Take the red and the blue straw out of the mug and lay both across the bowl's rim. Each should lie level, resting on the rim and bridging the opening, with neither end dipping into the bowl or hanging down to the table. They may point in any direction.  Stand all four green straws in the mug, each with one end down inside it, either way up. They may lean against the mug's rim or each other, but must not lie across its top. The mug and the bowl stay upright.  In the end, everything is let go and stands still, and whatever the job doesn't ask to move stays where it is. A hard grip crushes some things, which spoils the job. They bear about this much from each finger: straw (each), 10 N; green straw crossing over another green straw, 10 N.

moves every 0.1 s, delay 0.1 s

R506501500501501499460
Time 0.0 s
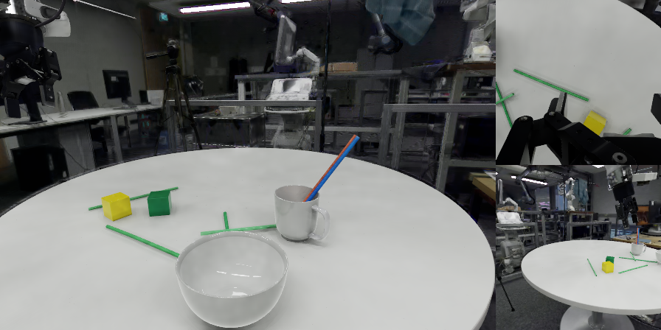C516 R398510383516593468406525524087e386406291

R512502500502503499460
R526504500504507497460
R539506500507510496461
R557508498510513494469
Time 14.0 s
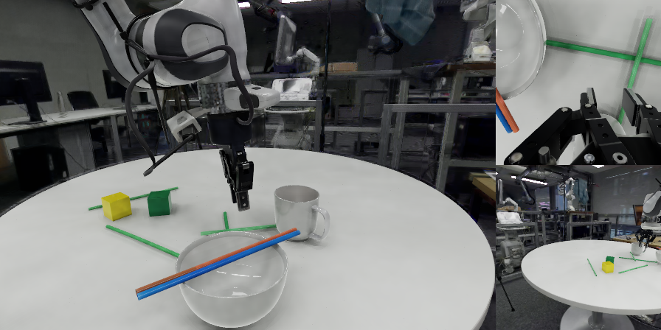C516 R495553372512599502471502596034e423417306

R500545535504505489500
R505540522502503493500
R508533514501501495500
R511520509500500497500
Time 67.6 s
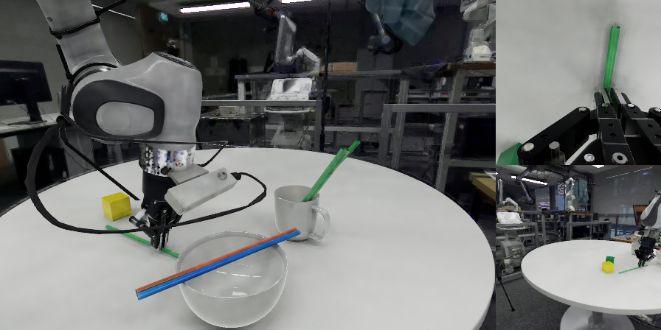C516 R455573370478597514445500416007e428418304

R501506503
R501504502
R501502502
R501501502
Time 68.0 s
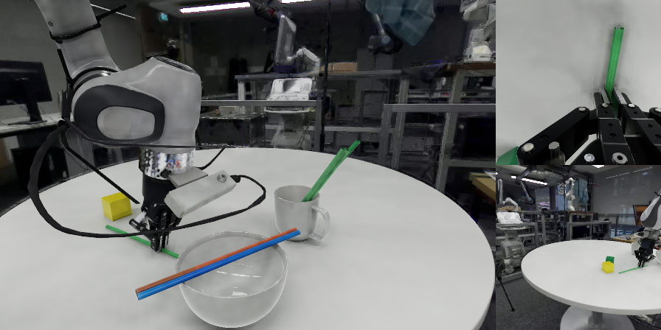C516 R455574370479597514445500416008e428419305

R501501502
R501501502
R501501502
R501501502
R501501502
R501501502
R501501502
R501501502
R501501502
R501501502
R502495500
R504488499499500499500
R511473496497500497500
R519458493495500495500
R531440490492501491500
R541426487488502487500
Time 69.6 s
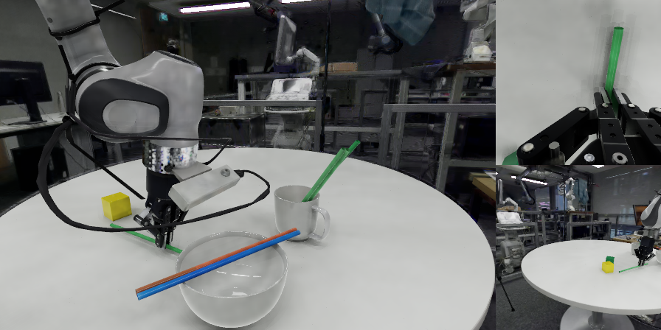C516 R458571370482598512445500417008e426418304

R549419487486503484500
R553418488484504482500
R555422489484505482500
R558427490483506482500
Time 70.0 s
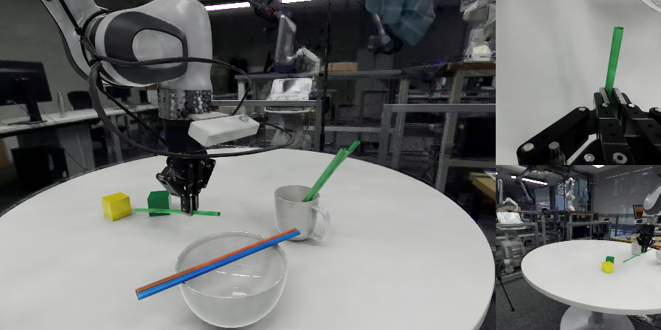C516 R474552368498600500443499418008e416412301

R560432492483507483500
R563435494483508483500
R565438496484508482500
R567440498484508482500
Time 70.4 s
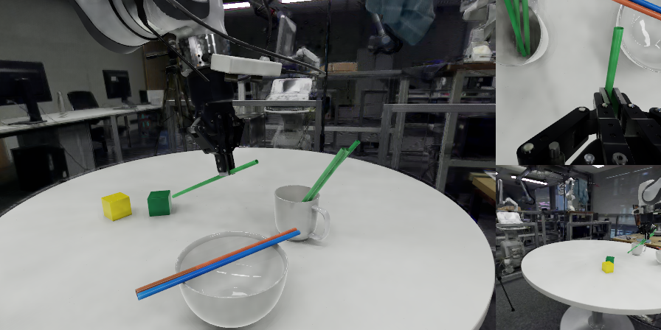C516 R493533367518597483438498421008e413411300

R569445499484508483500
R571449500484509483500
R574454501484509484500
R576458502484509484500
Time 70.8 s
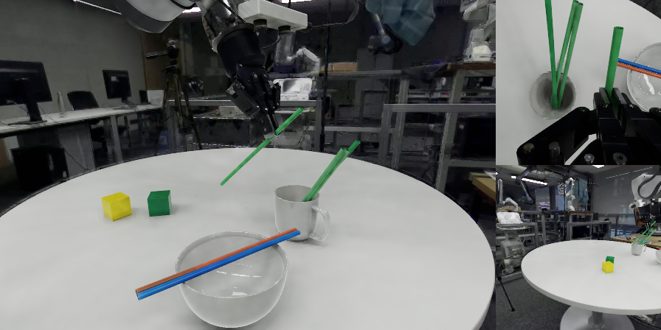C516 R514517366535588468434499425008e418414303

R571469502486508486500
R565477501488508488500
R549488500491507492500
R536495499494506495500
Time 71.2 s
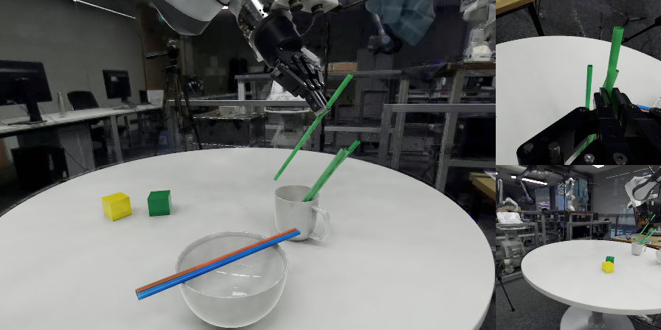C516 R534509367547576455430501429008e427421311

R520495498496505498500
R510493497497504499500
R503490495498503500500
R499488494498503500500
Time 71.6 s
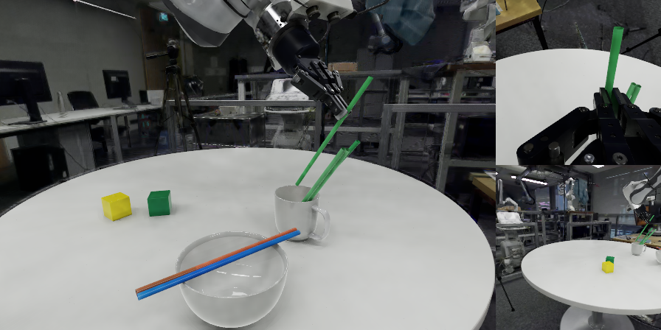C516 R542510368548573452429501430008e432426315

R498488493498503500500
R497489493498503500500
R498491494
R498494496
